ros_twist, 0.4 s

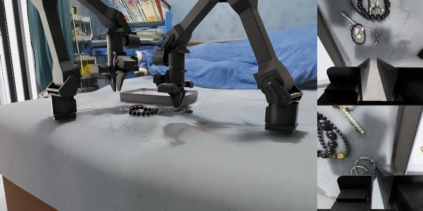R 210 -15 12, 0 0 -100, 95 -30 0, 1. L 188 210 78, 0 1 -100, -88 48 1, 16. Camera -605 -127 172, 96 21 -19, 22 -98 -1

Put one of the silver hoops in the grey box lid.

right_twist: {linear: {x: -0.001, y: 0.000, z: 0.020}, angular: {x: 0.01, y: -0.01, z: -0.01}}
right_gripper: {position: 0.000}
left_twist: {linear: {x: 0.000, y: 0.000, z: 0.000}, angular: {x: 0.00, y: 0.00, z: 0.00}}
left_gripper: {position: 0.018}
